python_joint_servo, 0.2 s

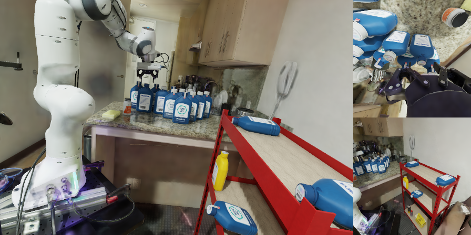R joints 9 -3 14 -117 15 141 -39, 589 283 220, 36 32 -88, -77 64 -9, 73. Camera -196 -661 342, 75 61 -27, 66 -74 15
arm.servo_j([0.156, -0.056, 0.248, -2.036, 0.267, 2.453, -0.685])
arm.gripper.move(0.073)

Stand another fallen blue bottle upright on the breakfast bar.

arm.servo_j([0.129, -0.156, 0.208, -2.055, 0.254, 2.355, -0.617])
